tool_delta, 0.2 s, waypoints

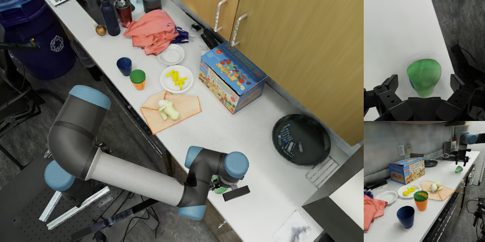R 169 1043 233, -1 100 0, -95 0 -31, 85. Camera 1120, 0 89 45, 100 0 0

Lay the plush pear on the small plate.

R501499515500500500501
